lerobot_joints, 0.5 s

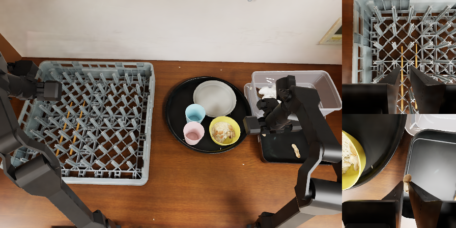R joints -10 107 85 -69 -2 -15, 338 -299 82, -1 3 -100, 8 -100 -3, 6. L joints 32 127 132 -76 12 33, 434 477 200, 38 0 -92, -3 -100 -1, 13. Camera 56 40 805, 44 0 -90, 0 -100 -1
{"right_j1.pos": -10.2, "right_j2.pos": 107.2, "right_j3.pos": 84.9, "right_j4.pos": -68.5, "right_j5.pos": -1.5, "right_j6.pos": -15.1, "right_grip.pos": 7, "left_j1.pos": 32.2, "left_j2.pos": 126.5, "left_j3.pos": 132.3, "left_j4.pos": -76.5, "left_j5.pos": 11.6, "left_j6.pos": 32.6, "left_grip.pos": 16}

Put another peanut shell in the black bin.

{"right_j1.pos": -30.1, "right_j2.pos": 104.8, "right_j3.pos": 67.2, "right_j4.pos": -53.6, "right_j5.pos": -0.5, "right_j6.pos": -26.6, "right_grip.pos": 2, "left_j1.pos": 32.2, "left_j2.pos": 126.5, "left_j3.pos": 132.3, "left_j4.pos": -76.5, "left_j5.pos": 11.6, "left_j6.pos": 32.6, "left_grip.pos": 16}
